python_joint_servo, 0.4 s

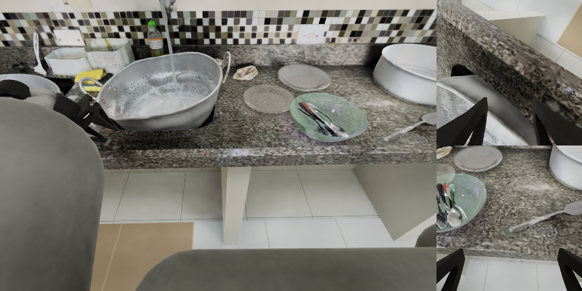R joints 36 58 80 -121 59 56 -38, 421 -520 216, 88 8 -47, 9 -100 0, 89. L joints -32 74 -21 -85 -38 -74 -29, 477 340 132, 22 -51 -83, -32 76 -56, 43. Torso joints 707. Base. Camera 63 57 509, 70 0 -72, -1 -100 0
right.servo_j([0.635, 1.004, 1.395, -2.114, 1.029, 0.971, -0.660])
right.gripper.move(0.089)
left.servo_j([-0.555, 1.296, -0.374, -1.475, -0.668, -1.286, -0.499])
left.gripper.move(0.043)
torso.move(0.707)
base.move(0.000, 0.000, 0.000)

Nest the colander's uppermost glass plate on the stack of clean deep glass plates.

left.gripper.move(0.044)
base.move(0.020, 0.002, 0.003)
